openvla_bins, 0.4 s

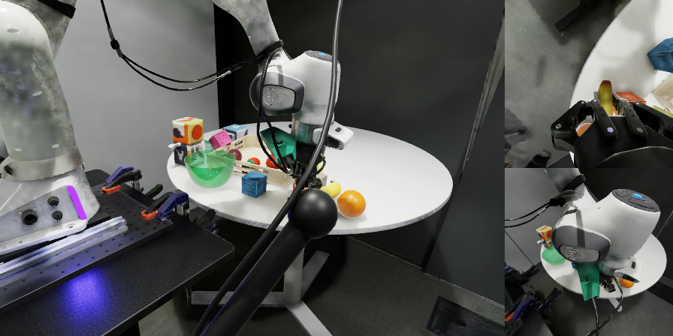R 123 75 811, -4 86 51, -23 -51 83, 28. Camera 437, 0 -92 -39

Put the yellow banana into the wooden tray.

121 76 145 129 146 136 1
